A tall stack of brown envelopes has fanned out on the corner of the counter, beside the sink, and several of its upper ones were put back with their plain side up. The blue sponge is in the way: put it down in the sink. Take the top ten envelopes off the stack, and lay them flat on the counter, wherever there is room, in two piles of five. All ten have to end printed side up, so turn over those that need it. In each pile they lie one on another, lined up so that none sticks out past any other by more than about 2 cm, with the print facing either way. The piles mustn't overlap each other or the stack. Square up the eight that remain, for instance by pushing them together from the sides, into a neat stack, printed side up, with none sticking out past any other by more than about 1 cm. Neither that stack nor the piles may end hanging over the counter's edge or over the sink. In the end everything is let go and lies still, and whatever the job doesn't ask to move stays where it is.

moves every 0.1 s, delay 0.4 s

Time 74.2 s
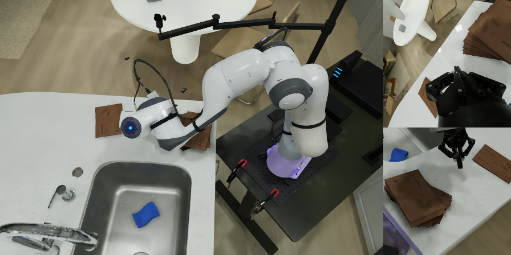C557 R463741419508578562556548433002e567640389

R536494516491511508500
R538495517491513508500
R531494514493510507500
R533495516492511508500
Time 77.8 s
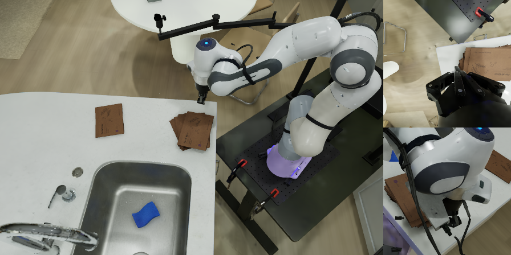C557 R514744443501600505478505403000e615629398

hold
hold
hold
hold
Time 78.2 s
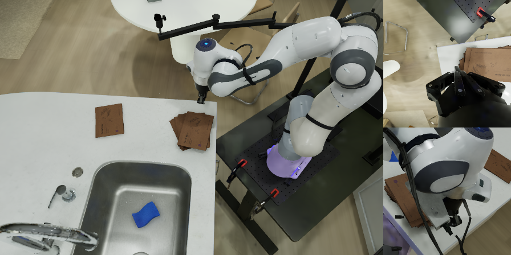C557 R514744443501600506479506402000e615629398

hold
hold
hold
hold
hold
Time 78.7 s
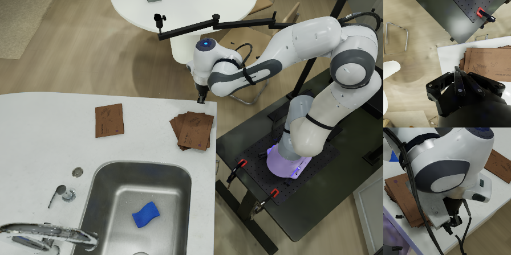C557 R514744443501600507478507403000e615629398

hold
hold
hold
R500510499
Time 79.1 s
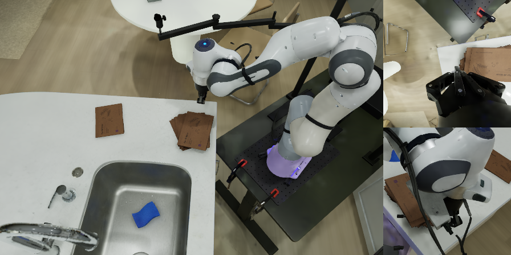C557 R514744444502600507478507403000e614629398

R500520499
R500527499
R499531500
R498524495
R496516491
R495508484500500503500
R493503478500500504500
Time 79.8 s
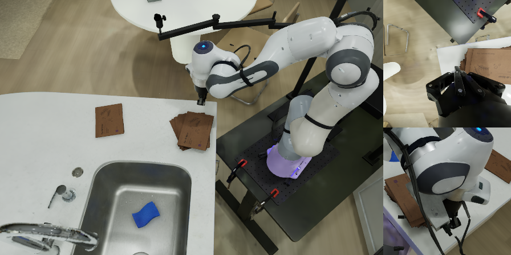C557 R515748443504600507478507403000e612629398

R492502471500500504500
R492500466500500504500
R493499463499500504500
R494497461499500504500
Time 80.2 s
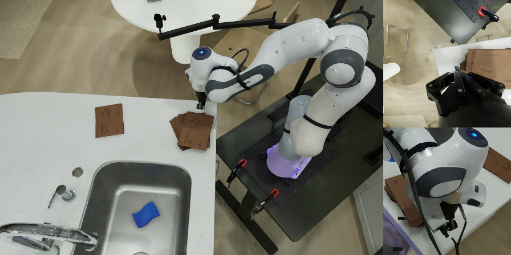C557 R514752442505600507478508403000e609629398

R495497461499500504500
R497497459498500504500
R498496459498500503500
R499496459497500503500
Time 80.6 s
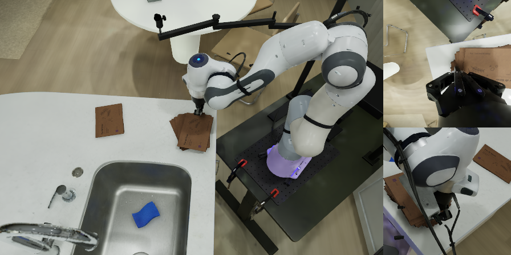C557 R512752434505600508479509403000e608629397

R499496459497501503500
R500496458497501503500
R500485459499501502500
R500475460502501501500
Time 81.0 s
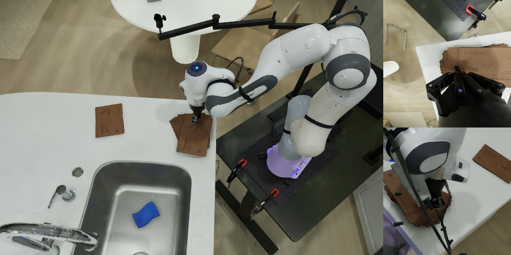C557 R509752424504599510479510403000e609629396

R499477460509501499514
R496481461515501498507
R494490462520501496509
R492496463523500495500
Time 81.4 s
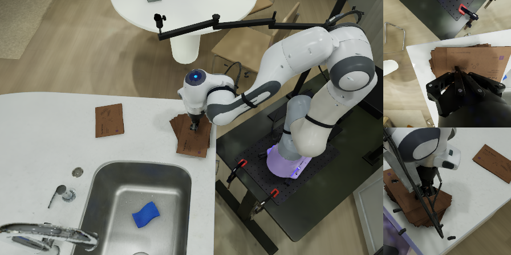C557 R507750414503599511480511403000e610629395

R489501464523500495508
R486503465524500494505
R485504465524501494508
R484505464524501493505
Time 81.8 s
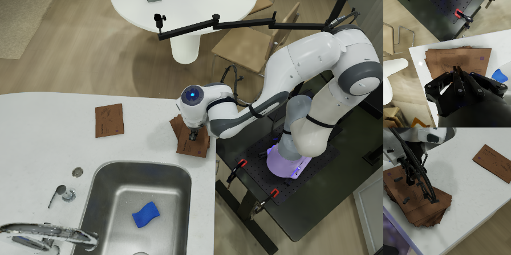C557 R506744403506596526479527406010e610629391

R483505463523501493508
R482506463523501493505
R485507473516501495500
R486507475515501495505
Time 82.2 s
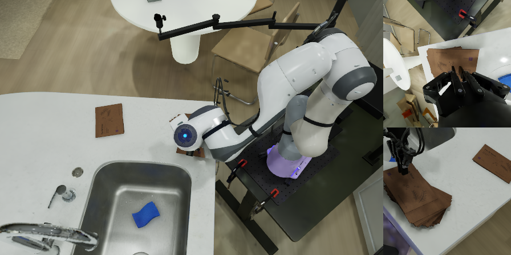C557 R504743393510586550481551416019e600630387

R489506478514501495505
R490504478514500495500
R493505481510500496500
R494506482508500496505
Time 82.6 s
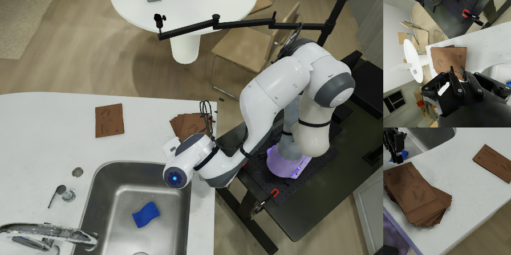C557 R501743383514572568483569430026e585633383

R495505485507500496505
R495504487507500496500
R496504487507500496500
R497505487506500496500
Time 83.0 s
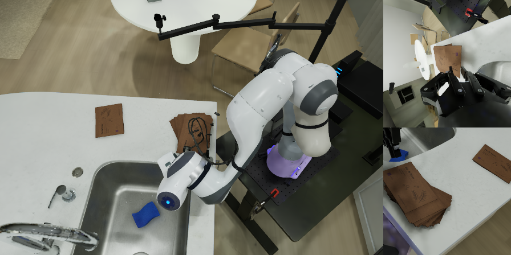C557 R499743378516562577485579440031e574638379

R497505486506500496500
R497505487506499496500
R498505489504499497500
R499505492502499497500
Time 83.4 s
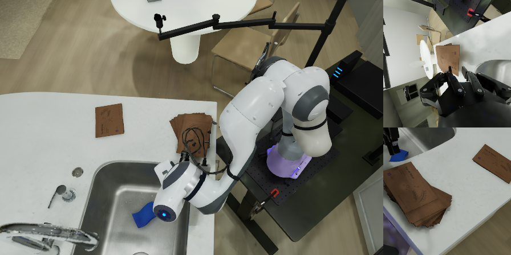C557 R498743375518555581486583446036e569641376

R500505495
R501504497
R501503498
R501504498
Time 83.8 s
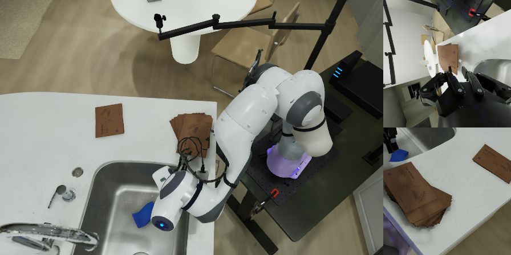C557 R497743372518550584488586451036e565644373

R501503498
R501503498
R501502499
hold
hold
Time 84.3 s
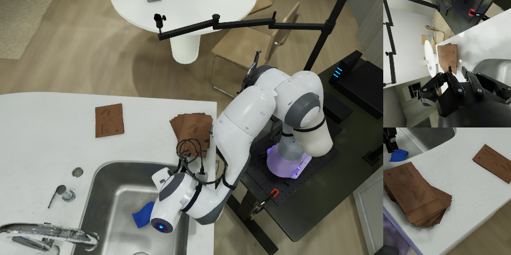C557 R496744372519550585488587452036e564645373

hold
hold
hold
hold
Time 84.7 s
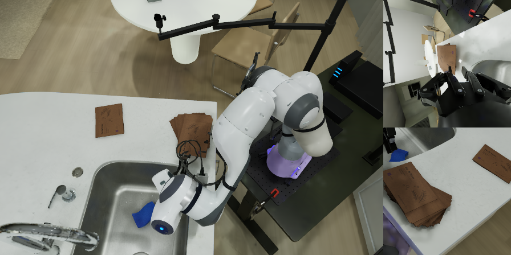C557 R497744371519550585490587452036e563645372

hold
hold
R506508508
R510516516499499500500
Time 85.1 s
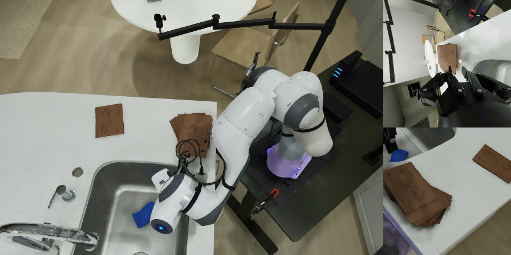C557 R496744372519549585490587452036e563645372

R514524523499497500500
R515529528499496501500
R513522528499496502500
R509512527499497504500
R506503524499497504500
R504498522499497505500
R503497521499497505500
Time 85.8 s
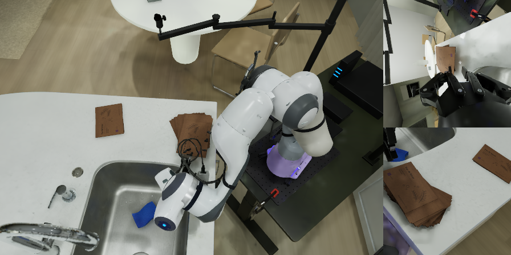C557 R500750376520548585493587452036e563645373

R502497520498497504500
R501498516498497504500
R500499512498497503500
R499499508499496503476
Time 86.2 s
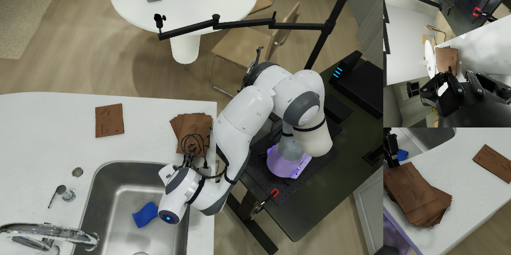C557 R502752382520548585493588452036e565644375

R499499505499496503476
R499496503499496503467
R498493502499496503476
R499481503499496503486
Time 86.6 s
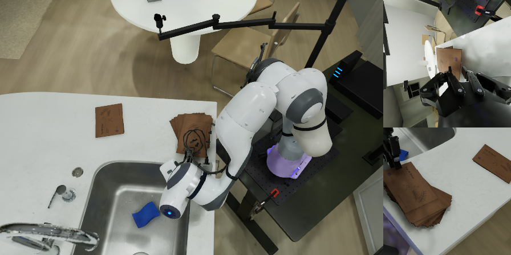C557 R502751385520549585492587452033e567642376

R499470505499496502492
R501454508499496502492
R503443512499497501493
R505434515499497501494
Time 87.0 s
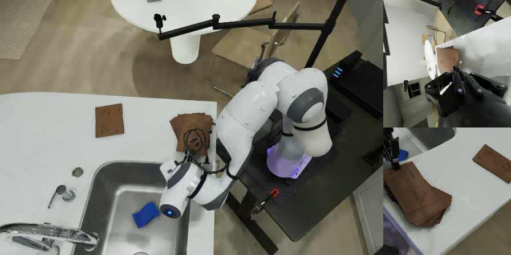C557 R502751385519549585491587452008e568642376

R507430518
R507450515
R507471511
R507490508
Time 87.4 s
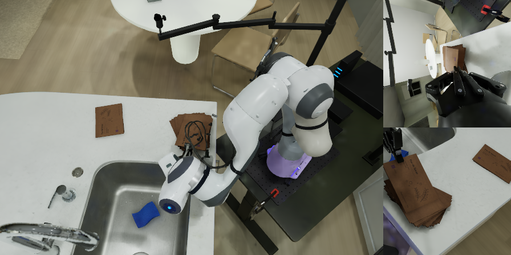C557 R501738386518549585492587452004e574638378

R507501506
R507504506
R506504505
R505502504
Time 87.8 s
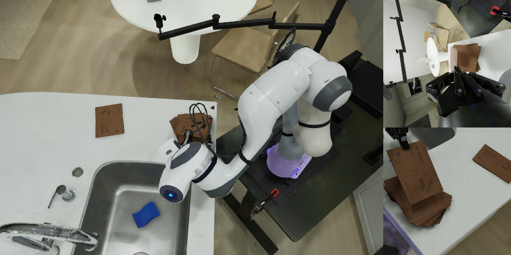C557 R501723389515550585492587451002e583634380

R503501502
hold
R500500498
R499500497
